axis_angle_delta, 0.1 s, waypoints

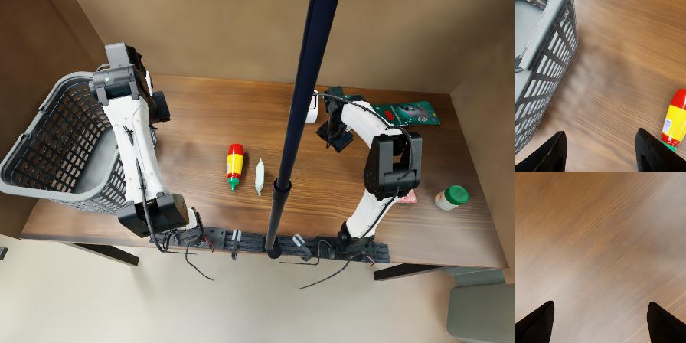R 361 -207 110, 18 -18 -97, -71 -71 0, 67. L 245 352 327, 42 18 -89, 40 -92 0, 46. Camera -188 46 881, 47 2 -88, 8 -100 2

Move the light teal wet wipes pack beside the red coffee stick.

right position: -4.1 7.6 1.5; rotation: 0.14 0.28 0.95 15.3; gripper: 6.7
left position: 0.0 0.0 0.0; rotation: 0.08 0.34 -0.94 0.4; gripper: 4.6
